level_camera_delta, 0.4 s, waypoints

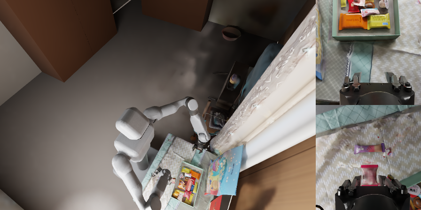R 78 1765 273, 7 100 3, 73 -7 68, 40. L 388 1728 528, -10 98 -17, -92 -2 40, 56. Camera 1858, 0 84 54, 100 0 0

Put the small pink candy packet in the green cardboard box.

R558485508520541481498 L500500500500500500501
